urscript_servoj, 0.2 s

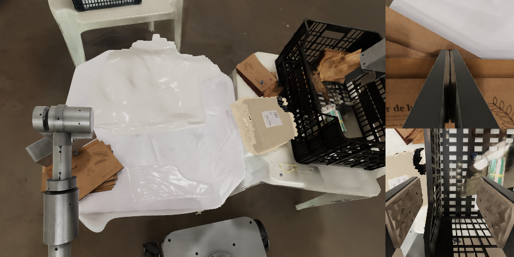R joints 45 37 -45 -97 123 58 56, 487 -378 308, 20 -5 -98, -22 -98 0, 47. L joints 64 107 -106 -95 3 108 -34, 464 502 31, 15 9 -98, 50 -86 0, 0. Camera 176 295 725, 41 -24 -88, -19 -96 18
servoj([0.7847, 0.6488, -0.7924, -1.6855, 2.1421, 1.0057, 0.9768]) # right
rq_move(100) # right
servoj([1.1103, 1.8637, -1.8438, -1.6653, 0.0606, 1.8764, -0.5968]) # left
rq_move(255) # left

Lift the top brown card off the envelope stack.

servoj([1.1186, 1.8718, -1.8368, -1.6779, 0.0696, 1.8804, -0.6038]) # left
